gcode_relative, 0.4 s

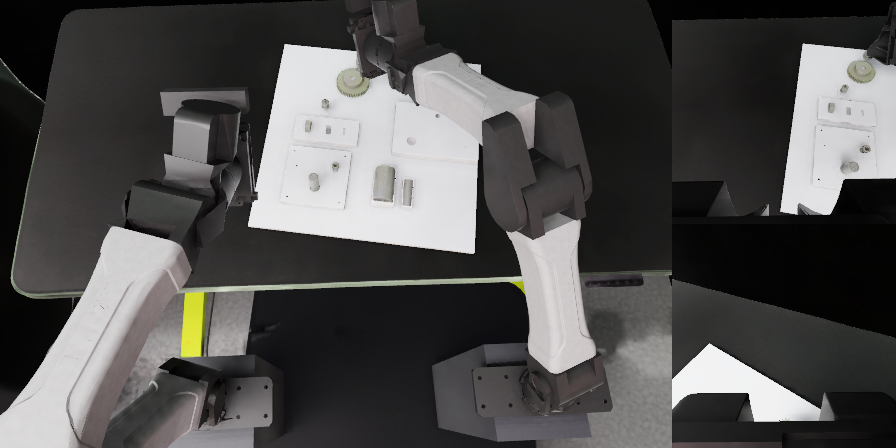R 587 -19 45, 77 31 -56, 37 -93 -1, 13. L 295 188 160, 70 1 -71, -1 -100 -2, 25. Camera -8 54 786, 35 -1 -94, -4 -100 0

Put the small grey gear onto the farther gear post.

T1 G91 G1 X1.5 Y0.9 Z-1.7 A-2.2 B5.6 C0.0 S0.0
T2 G91 G1 X0.0 Y0.0 Z0.0 A0.0 B0.0 C0.0 S25.2
